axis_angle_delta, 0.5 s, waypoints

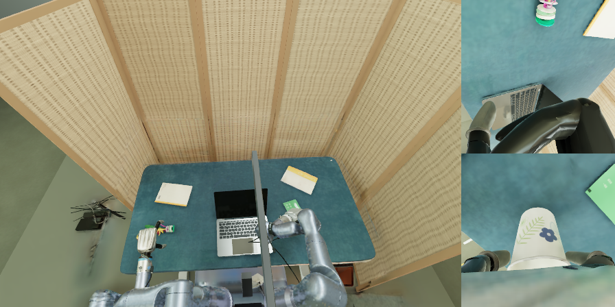R 359 -298 106, -21 -22 -95, 84 -53 -6, 63, tips -13 85 125, -29 140 145, -33 74 91, -46 78 77, -59 77 63. L 298 402 195, 42 -53 -73, 90 17 40, 96, tips 8 79 128, 13 166 132, 34 86 85, 42 90 62, 55 91 47. Camera -80 52 1272, 63 0 -78, -3 -100 -2

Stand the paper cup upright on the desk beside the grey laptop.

right position: 1.0 -5.1 -1.4; rotation: -0.95 0.24 0.21 12.2; gripper: 6.0; thumb: 0.0 0.0 0.0; index: 0.0 0.0 0.0
